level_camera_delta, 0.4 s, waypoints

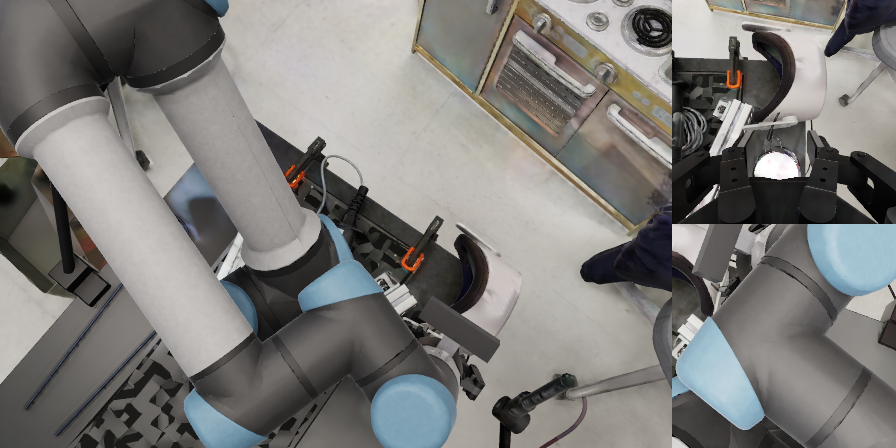R 141 860 111, 24 91 35, 82 0 -57, 46. Camera 1073, 0 95 32, 100 0 0

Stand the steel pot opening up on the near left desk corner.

R456620408531491490501
